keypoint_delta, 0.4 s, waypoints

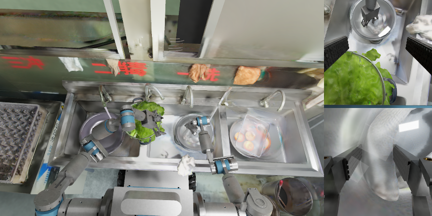R 256 1481 472, 8 99 15, 68 6 -73, 49. L 29 1074 370, 50 86 8, 16 0 -99, 92. Camera 1277, 2 91 42, 100 -2 0

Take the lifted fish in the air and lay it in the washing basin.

R465350467534502495477500476 L500500500501500496499501505
